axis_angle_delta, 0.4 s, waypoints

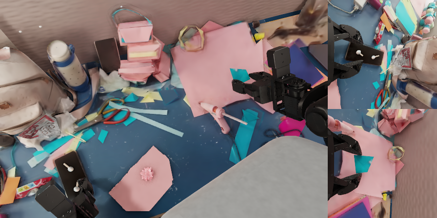R 461 -317 100, 69 6 -72, 7 -100 -2, 57. L 290 298 71, 59 26 -76, 40 -92 0, 49. Camera 151 58 873, 34 -11 -93, -31 -95 0

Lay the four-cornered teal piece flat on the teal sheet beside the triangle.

right position: -11.5 0.6 -4.7; rotation: -0.22 0.71 0.67 18.1; gripper: 5.4
left position: 0.0 0.0 0.0; gripper: 4.9
